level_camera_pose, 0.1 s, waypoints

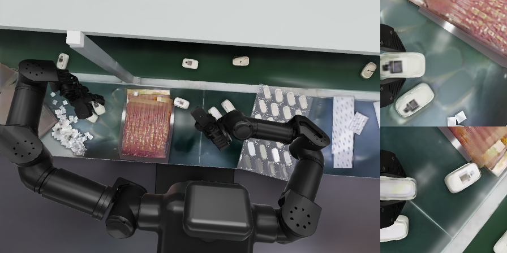R 62 975 23, -20 95 24, 79 0 62, 39. L -444 948 97, 4 99 -13, -92 -2 -39, 43. Camera 1007, 0 100 -1, 100 0 0
R515744256480595524579500562039 L389737274504599487408498461043

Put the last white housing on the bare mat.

R516739255481595525579500561041 L405736269505599487407500464032
